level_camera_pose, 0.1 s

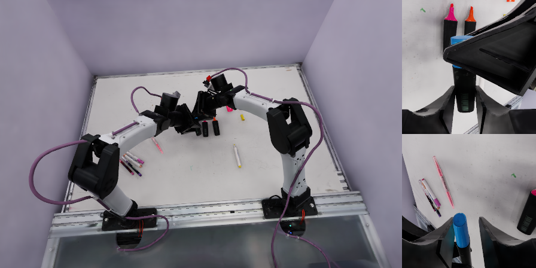R -43 787 521, -73 67 17, 69 72 10, 33. L -37 775 466, 53 72 46, 74 -65 17, 26. Camera 889, -2 87 48, 100 2 0
R489697380427567517569572510033 L491694366553572546574435517026

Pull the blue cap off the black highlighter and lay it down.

R488694383426564520567573512000 L491694366553572546574435517000
